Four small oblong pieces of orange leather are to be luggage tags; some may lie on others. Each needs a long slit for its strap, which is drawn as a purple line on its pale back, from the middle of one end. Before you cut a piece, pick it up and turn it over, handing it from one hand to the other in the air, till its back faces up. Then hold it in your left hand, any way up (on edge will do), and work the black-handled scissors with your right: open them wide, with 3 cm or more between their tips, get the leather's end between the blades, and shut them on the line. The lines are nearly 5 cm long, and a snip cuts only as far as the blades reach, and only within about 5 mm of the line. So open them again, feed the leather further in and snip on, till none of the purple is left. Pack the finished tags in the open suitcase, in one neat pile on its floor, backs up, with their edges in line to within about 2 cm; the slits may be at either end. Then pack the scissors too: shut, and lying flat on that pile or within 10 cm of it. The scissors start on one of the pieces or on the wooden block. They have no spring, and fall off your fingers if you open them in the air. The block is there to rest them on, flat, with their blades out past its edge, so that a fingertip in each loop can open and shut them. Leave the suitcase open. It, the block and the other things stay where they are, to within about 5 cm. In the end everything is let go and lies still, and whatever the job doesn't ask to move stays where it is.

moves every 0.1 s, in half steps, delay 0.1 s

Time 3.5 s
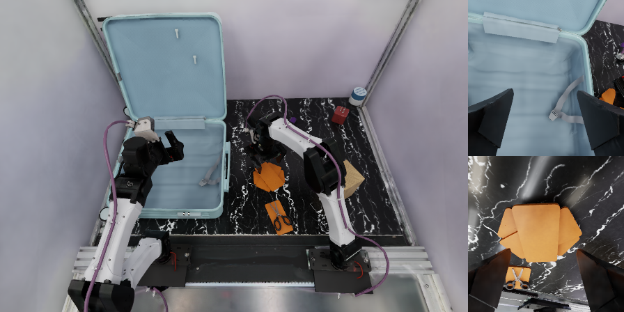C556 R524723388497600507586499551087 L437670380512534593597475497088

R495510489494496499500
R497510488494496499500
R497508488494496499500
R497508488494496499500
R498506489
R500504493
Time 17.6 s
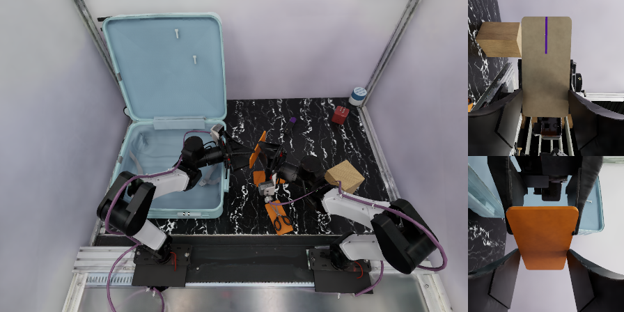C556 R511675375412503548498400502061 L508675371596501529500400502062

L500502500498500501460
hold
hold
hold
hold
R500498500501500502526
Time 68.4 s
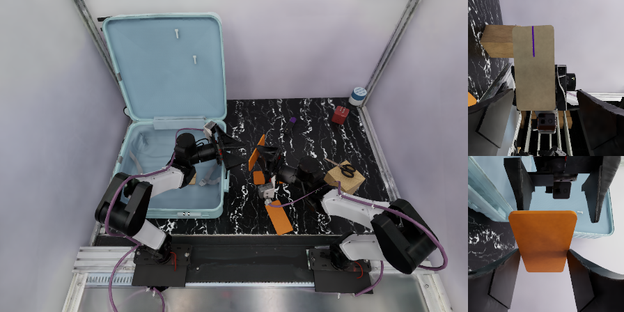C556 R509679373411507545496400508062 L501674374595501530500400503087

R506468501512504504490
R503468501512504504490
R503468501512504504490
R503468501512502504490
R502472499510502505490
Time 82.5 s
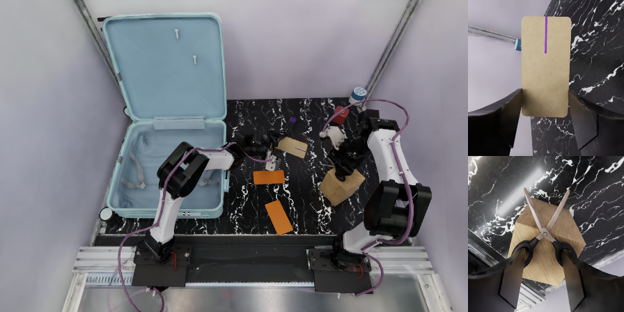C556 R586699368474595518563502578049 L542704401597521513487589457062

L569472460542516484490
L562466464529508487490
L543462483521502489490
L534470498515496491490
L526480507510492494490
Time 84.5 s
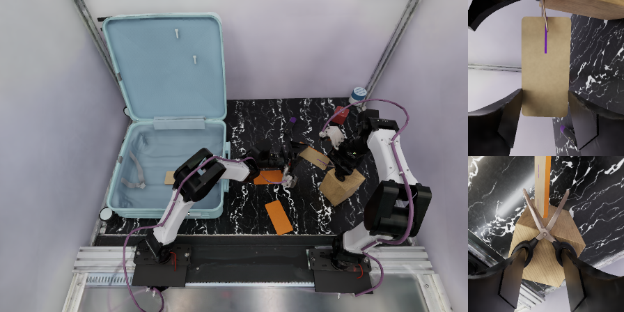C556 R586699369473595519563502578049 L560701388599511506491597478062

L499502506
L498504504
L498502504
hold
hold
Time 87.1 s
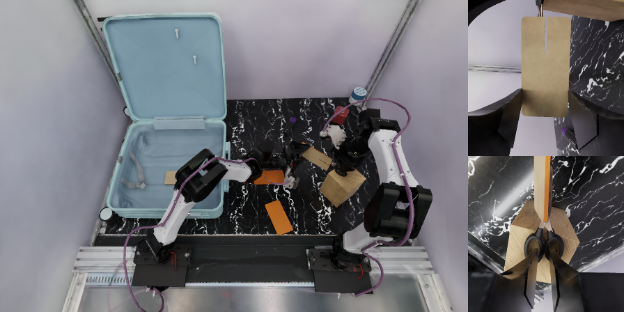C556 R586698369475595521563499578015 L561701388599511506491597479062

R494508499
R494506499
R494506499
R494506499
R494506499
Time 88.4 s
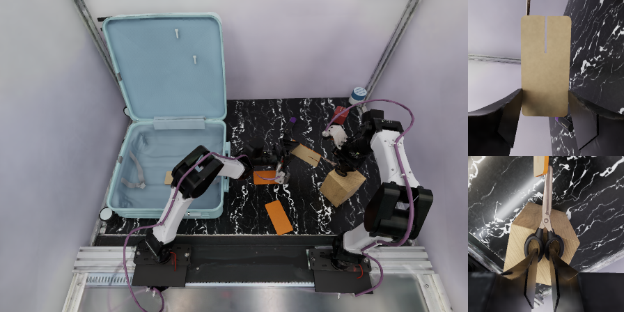C556 R587698369471593522562501578015 L553705394599512508490597476062

R542496446495498492490 L425428485488496503490
R545496444494500490490 L429408473487496501490
R536500452491500489490 L430408466482494502490
R529504459491500489490 L425424466479492504490
R522504467491500489490 L420444470474490507490
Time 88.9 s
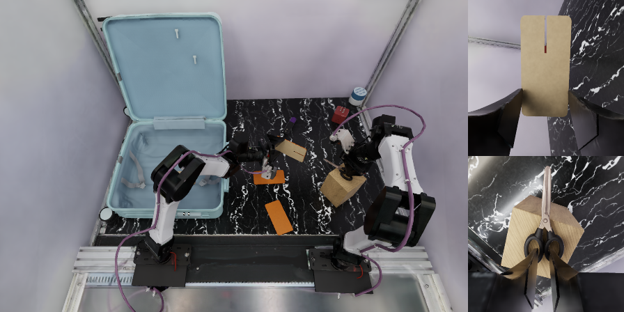C556 R590698365468592524561501580015 L537698395598516515489594467062

R520502468491502489490 L419456472470488509490
R520502468491502489514 L419460472470486512490
R520502468491502489507 L418460471470486512490
R519490467496502486506 L414464471470486512490
R517470475507502484500 L411470470470486512490
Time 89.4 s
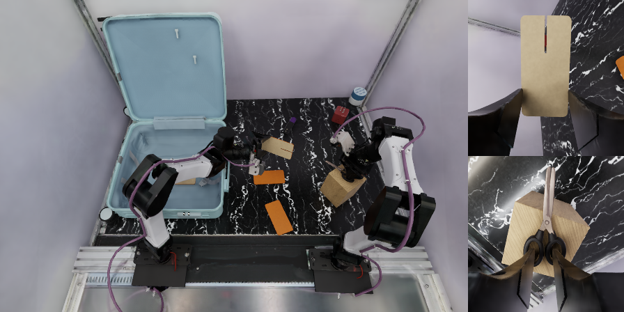C556 R591699363469593521560502580023 L522689390595522520489588454062

R515456474513502483500 L408482473468486513490
R512444478520502483500 L408490470465488512490
R513436483524502482500 L407496468463488513490
R512438485524502482500 L408500465463490513490
R513454490507544500500 L410504462462494512490
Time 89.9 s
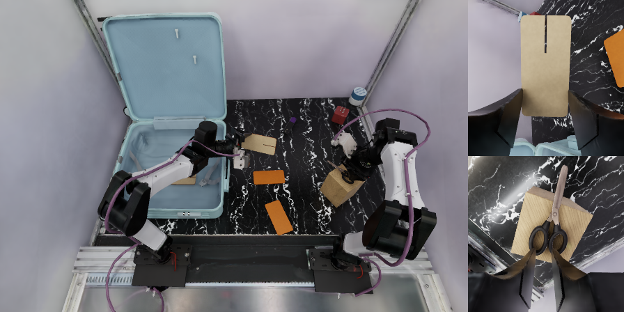C556 R591693360472592527560495580021 L505683389591531528491580440062

R516468495490586518500 L411508459462496512490
R516476499476624534500 L412510461463498509490
R515476505470644542500 L415508461465500508490
R511472510469654545500 L417502462468502506490
R507470512470658547500 L421496464470504505490
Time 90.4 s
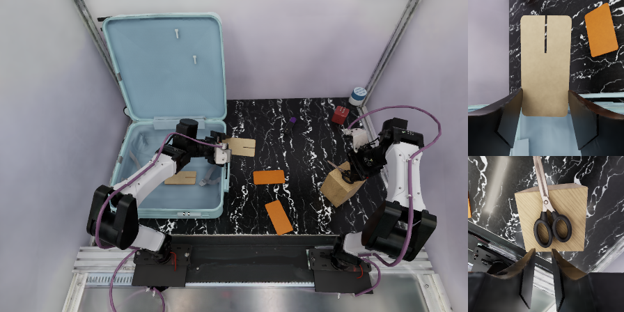C556 R592692357474592528591513540021 L487686388585543530494565424062

R479464523472630534500 L422488466474504504490
R452462537472598522500 L423488463473506502490
R429458549471572513500 L426490461473506502490
R422462549468558506500 L427492458472506501490
R424468545468558501540 L431498458472506501490
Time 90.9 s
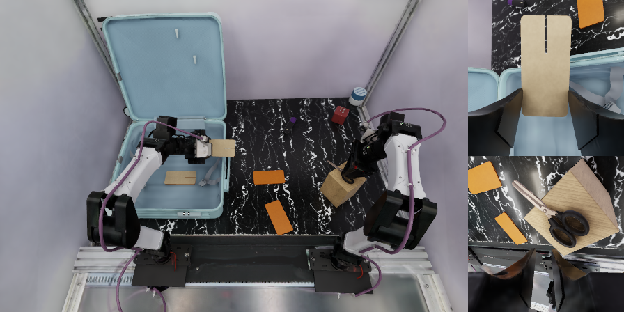C556 R584691361473594523591533474021 L468688387580552529497553415062

R428472540470558497540 L431504458469508500490
R452476530481548495540 L459502460475510497490
R452482530488546491528 L466500460475510494490
R449490532491546489523 L469496458477510493490
R448490537493542488512 L470492462479508492490
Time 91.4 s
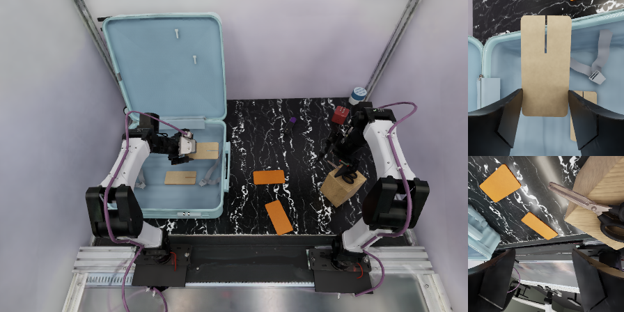C556 R570690365474596509581527447081 L454690386576559525498541409062

R438496543495542489500 L461494468479504492490
R437500551500546488500 L464498468477504493490
R440500551503546486500 L468500468477506493490
R434502557505546485500 L467506469475504494490
R432506561505548485500 L466514467475504497490
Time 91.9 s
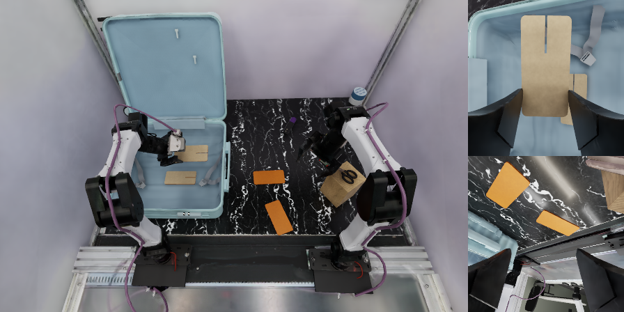C556 R555694367478598501570517430087 L444693385575563521500532405062

R440504563506546487500 L468516468475504497490
R439510564509550488500 L468524471474504500490
R440514563509552488500 L467532473474504500490
R450510559511546488500 L476526473476504499490
R450520559511548488500 L477534474476504499490
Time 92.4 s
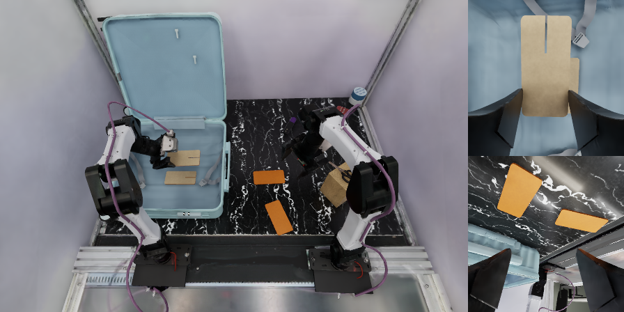C556 R542701371484599497553506416087 L435700385573567514501520402062

R448526560512550485500 L480540475475506501490
R460520558515544486500 L485530476478506499490
R458532554513546487500 L484538477477504500490
R461538555515548486500 L482540478477504500490
R472530550516544488500 L487530480480504498490
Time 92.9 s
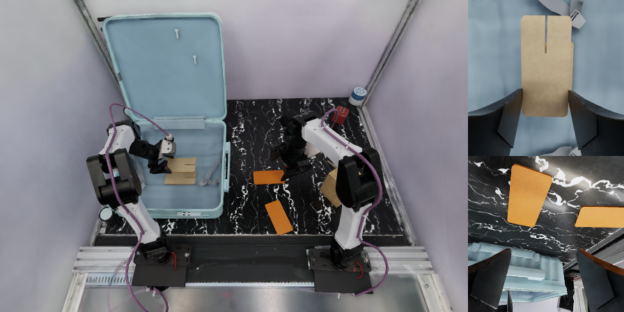C556 R532710375490599497534500406087 L430711384570571506500509400062

R472546546512542485500 L491538482482504497490
R476554541510542486500 L495536484488504496490
R479554541510540486500 L498534485491504496490
R491554534510530489500 L501534483490504495490
R504542533513522490500 L507530477490504495490
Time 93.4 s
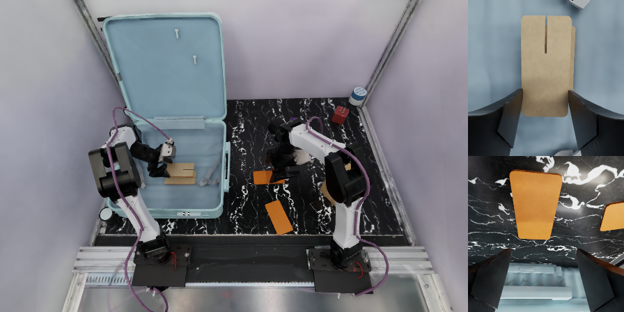C556 R526721378494600496513497401087 L427720384568573502500503400062

R513530532515514493500 L510522478490502492490
R515524531516510492500 L511516477490502492490
R513518532515508493500 L511512477492502491490
R512514530515506493500 L511508477492502491490
R512512530515506493500 L512508474490502492490
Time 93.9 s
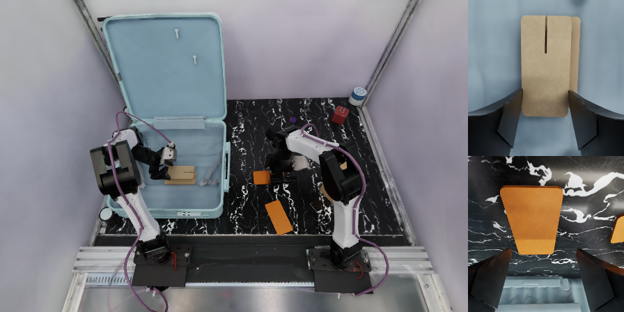C556 R526728378495600497508497400087 L426725384568574502499503400062

R515512528515506493500 L513506475489502490490
R515512528512506493500 L513506475489502490490
R515510528512506493500 L514506473489502490490
R515504531512506493500 L515500472489502490490
R515498528512506493500 L514496473489502490490
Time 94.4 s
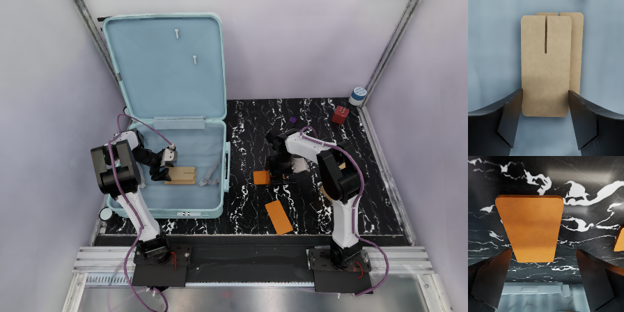C556 R526732378495600497507497400087 L426728385568574502499503400062

R513494529512506493500 L514492473489502490490
R515492528512506493500 L514492473489502490490
R515492528512506493500 L514492473489502490490
R514492527512506493500 L514492473489502490490
R513492525510504494500 L515494474488502491490
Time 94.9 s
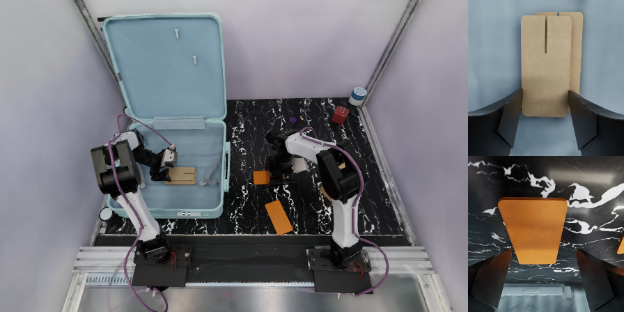C556 R527733379496600498507498400087 L426728384568574502499503400062

R509492518508504495500 L512494478490502492490
R504492514506502499500 L512494485493500493490
R499490510 L509494492497500495490
R495490508 L506494499
R494490506 L504496502
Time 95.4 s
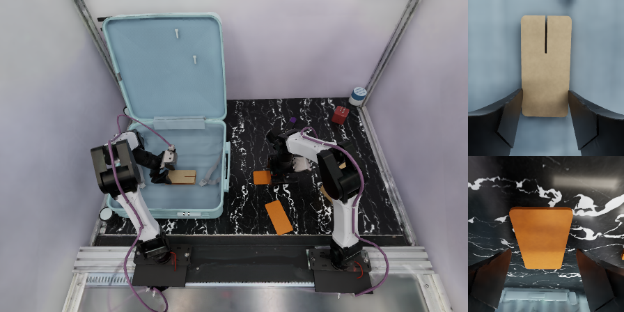C556 R529733381499600501504501400087 L427728381570571497498498400062

R494490506 L502498503
R494490506 L500498504
R496492505
R497494502
R497496499
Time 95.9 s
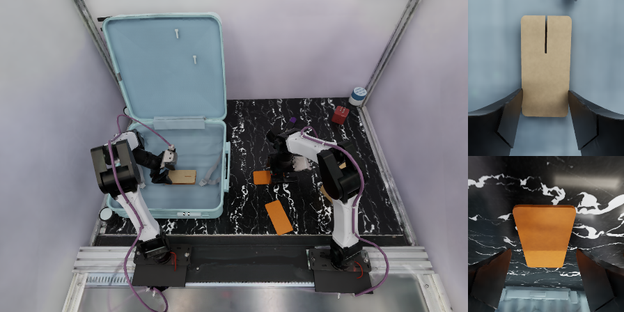C556 R529732381499600502504502400087 L428727381571571497498498400062

R497496499
R497496499
R497496499
R497496499
R497496499
R497496499
R497496499
R497496499
R502502499497500499500
R506506501496498498500
R507508500
R508516497493498497500
R510526489491500496500
R510532486488498496500
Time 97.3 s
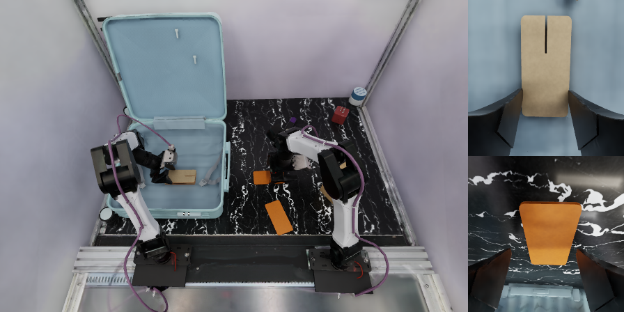C556 R528731383498600503504503400087 L428727381571571498498499400062

R509536485487498494500
R510542482486498492500
R512548481484498493500
R512550478483498492500
R512550478483498492500
R512550478483498492500
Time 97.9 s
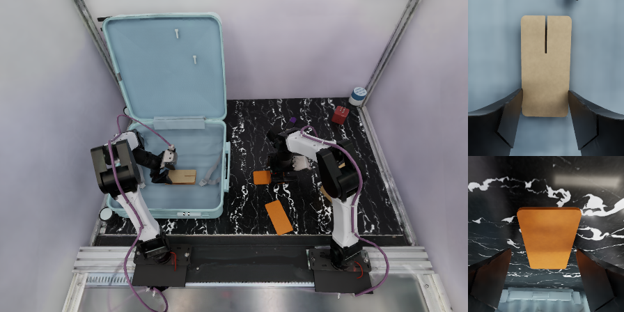C556 R529734382499600501504501400087 L428727381571571498498499400062

R512548478483498492500
R511542479486498492460
R500500500500500500460
R500500500500500500460
R502502499500500500460
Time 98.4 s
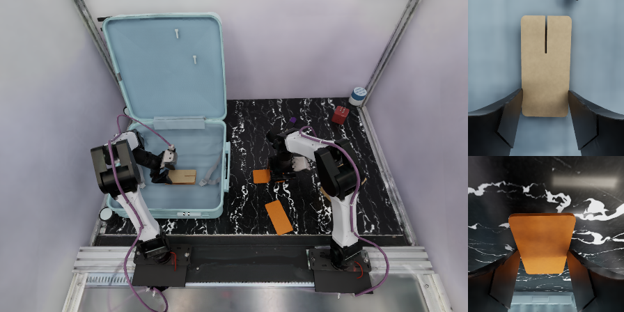C556 R529735382499600500504500400062 L427727381571571498498499400062

R502502499500500500460
R490474499503498501460 L500500500500500500527
R481446500504496502490 L500500500500500500527
R477434500507496503490 L500500500500500500525
R481426495515490509490
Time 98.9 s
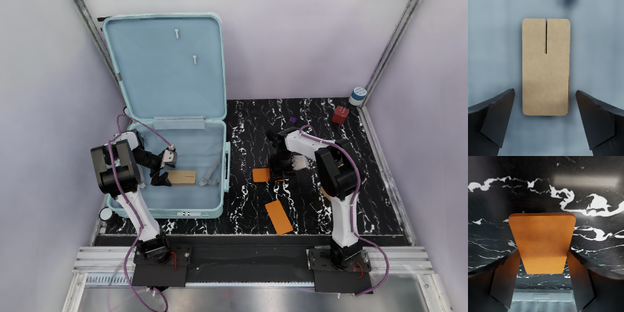C556 R528732384498600501504502400062 L427727381570571498498499400086

R485432483520484513490
R491448477520480513490 L506470499496498498500
R494468475520478513490 L512440497492496495500
R492484484519480512490 L516420495490494495500
R493488488523478514490 L538418486477488486500
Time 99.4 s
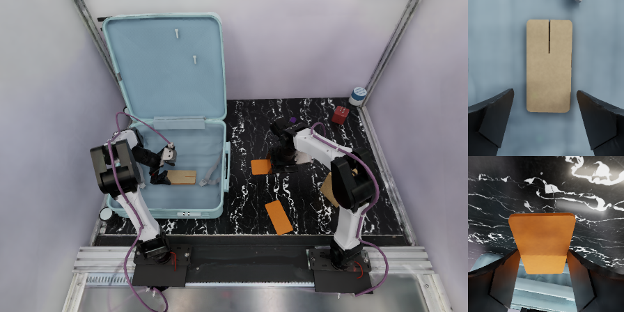C556 R526718384491599514508515401062 L427725382570571498498499400087

R491480494529476517490 L561424476466482479500
R491470496534472521490 L578436470453476473500
R488460500538472523490 L583440470448474469500
R490458506540472522490 L582438473445470468500
R488462507540472522490 L581438475445470468500
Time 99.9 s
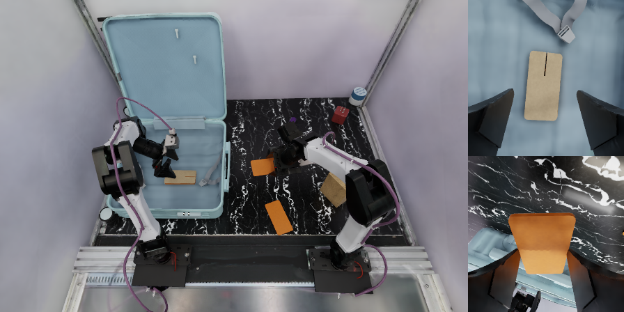C556 R526712381477593529517534407062 L436711382577564496507484402087

R487464506540472522490 L582440477445468468500
R487464506540472522490 L583440479445470468500
R484462505541472524490 L583440482445468468500
R483458506541472524490 L580436485447468467500
R480456505544470525490 L580434488448468469500
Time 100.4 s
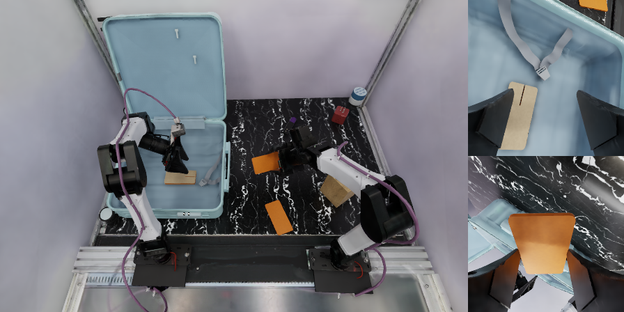C556 R525704381461581544522554419062 L449702380587550493518456412087

R480456505544470525490 L580430488449468468500
R479454504546470525490 L581432490452470468500
R478452502546470525490 L583438489452470468500
R477450500546470525490 L582446492451470467500
R477448500546470525490 L582448496451470467500
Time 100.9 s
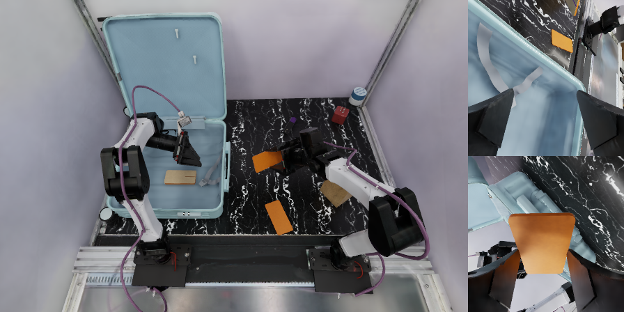C556 R524696381445565553523573435062 L462691377594535497523431432087

R476448499549470526490 L582450503454470467500
R474448495549470526490 L583448509458470467500
R471446492549470526490 L584448514460470466500
R470442490552470527490 L589448515457470465500
R469442488552472527490 L598444514455468462500
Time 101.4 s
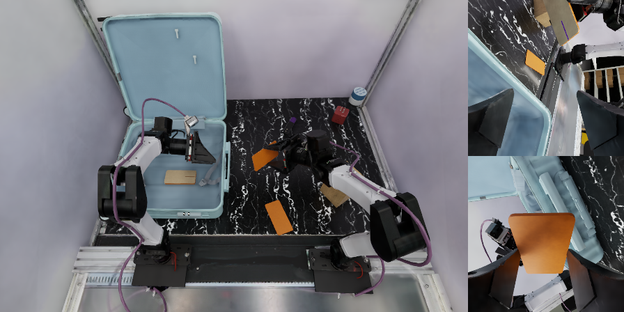C556 R521689381430544556519587454062 L475686374597523506523413457087

R468442487552472527490 L607436509454466460500
R470444486551474525490 L610434507454464460500
R473450486545476524490 L604432508458462463500
R475464487539478521490 L595430512463462464500
R479484489527482514490 L569434516476466468500
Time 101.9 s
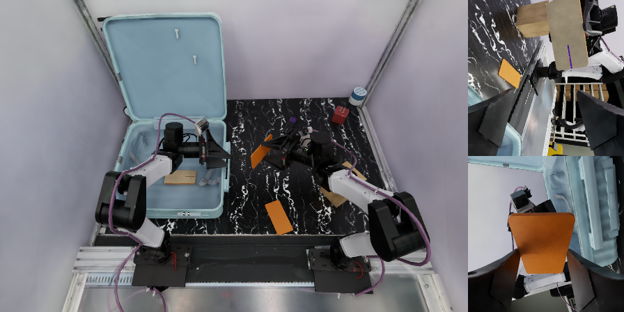C556 R517679379419520554510597479062 L489684373598514511516403483087

R482494490522486512490 L547440523485468472500
R484498489518488510490 L527450528493470478500
R486500490515488509490 L521464522495474484500
R488502491514488508490 L521474515496480486500
R486504490512490509490 L521478511498482489500
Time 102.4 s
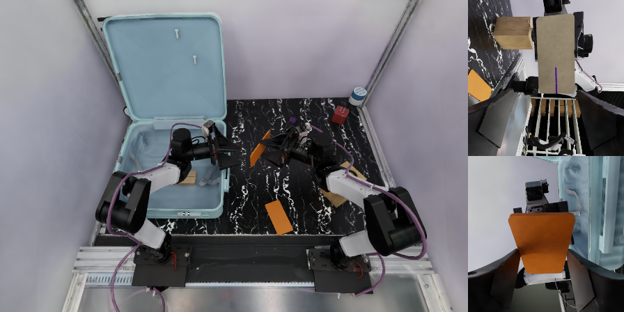C556 R515674379415509551505599491062 L497677374598506521506400499087

R488506489511490507490 L519482512498482489500
R488506489511490507490 L518484510498482489500
R488508489509490506490 L515486509501484490500
R489512490508492505490 L508488509505486492500
R490516492505494504490 L502488511507488493500
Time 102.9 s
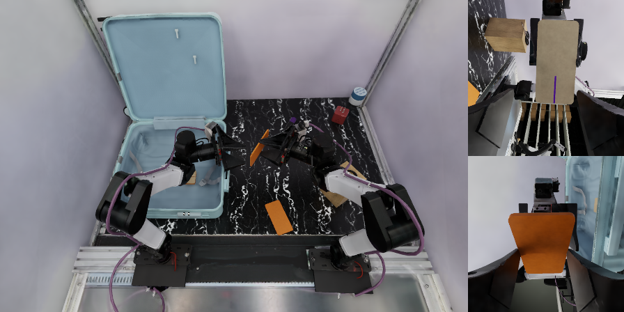C556 R514672378413504549502600496062 L501676374597504525503400506087

R492518491504494502490 L499490510508490495500
R492520491 L500490507510490494500
R492522491 L500492507511490495500
R493520493 L501492506510492496500
R494508494 L500490504510496496500
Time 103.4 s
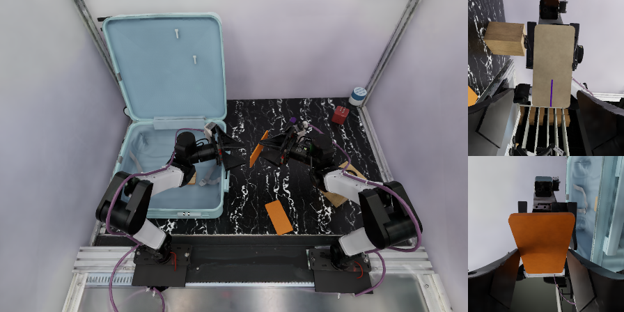C556 R514673378412502548501600497062 L501676374596503528502400506087

R496496498 L501488502508498497500
R499490498 L500492500
R500494500
hold
hold
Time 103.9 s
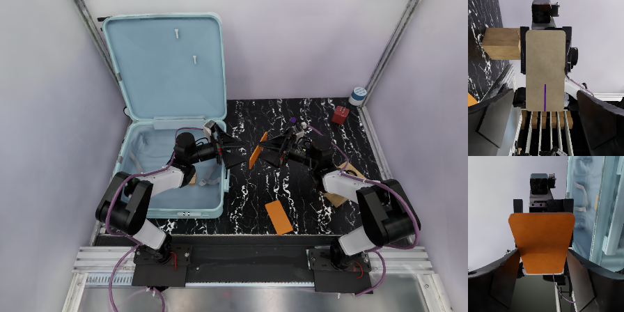C556 R513674377411501546501600499062 L501674375595500530500400502087

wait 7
R501502502538502478490 L503502498
R501502502578502459490 L506502499
R501500502616502440490 L506502499
R501488502638500431490
R501478506652500427490
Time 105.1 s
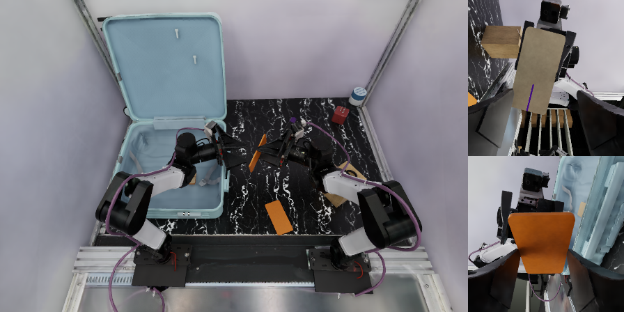C556 R513677376411504545517595526062 L502674374596501529500400502087

R503476512657502424490
R504478518659502422490
R507480519661504421490
R509480523661504421490
R509480523661506421490
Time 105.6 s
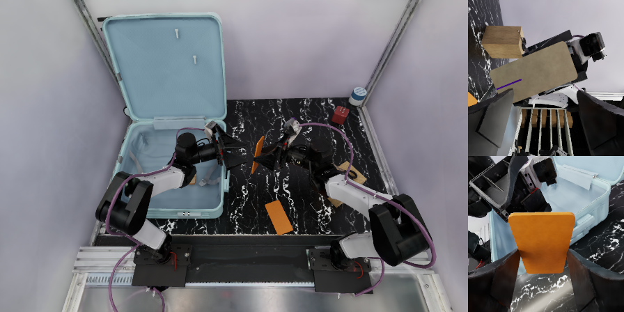C556 R511676374410503543542530586062 L502674374596501529500400502087

R513486520659506422490
R513494518656508422490
R516500518656508422490
R516494518658508421490
R515482517662506423490
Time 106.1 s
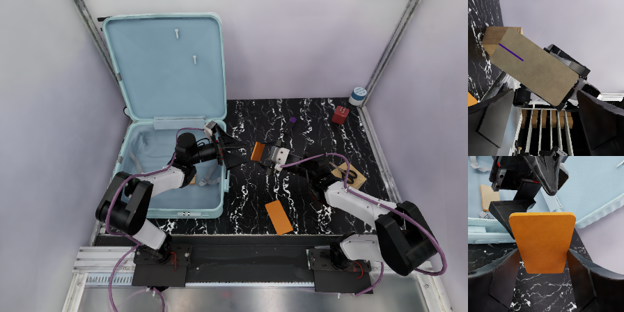C556 R511677374410505543531437572062 L502674375595501530500400502087

R514474515664506427490
R506470506624504446490
R500474500583506467490
R495476496547506485490
R496482493528506492490
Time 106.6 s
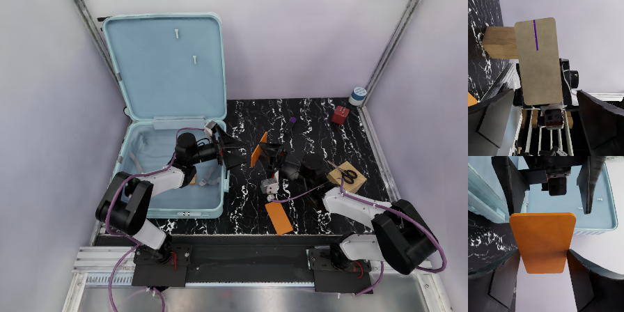C556 R511677374410505544501401512062 L502674375595501530500400502087

R499486494517508497490
R500488493512508500490
R504488495510508501490
R506486499508508502490
R509484504508506502490
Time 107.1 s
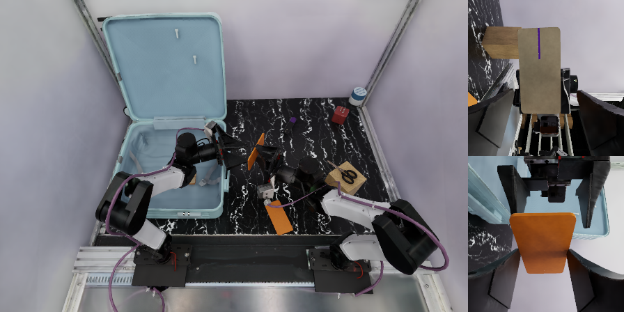C556 R508677372411505545498400506062 L502674375595501530500400502087

R509482504508506502490
R509482504508506502490
R509482504508506502490
R508484502508504502490
R506490501506502501490
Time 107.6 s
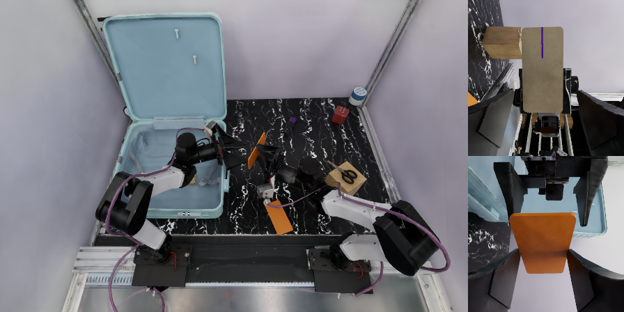C556 R509675372412504546498400504062 L502674375595501530500400502087

R503496501
hold
hold
hold
hold
